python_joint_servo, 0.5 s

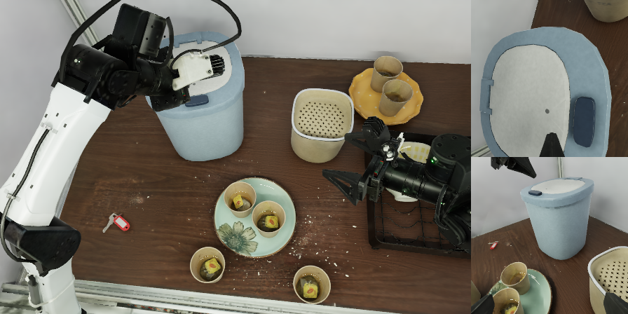R joints 27 76 47 12 -33 -1, 319 -134 251, 47 84 -25, 85 -51 -13, 94. L joints -28 118 137 -70 1 53, 453 162 300, 55 -30 -78, -84 -24 -49, 0. Camera -2 7 862, 46 8 -89, 4 -100 -7
right.servo_j([0.466, 1.319, 0.821, 0.206, -0.575, -0.018])
right.gripper.move(0.094)
left.servo_j([-0.486, 2.062, 2.393, -1.222, 0.015, 0.932])
left.gripper.move(0.000)

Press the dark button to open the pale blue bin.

left.servo_j([-0.494, 2.055, 2.406, -1.256, 0.011, 0.947])
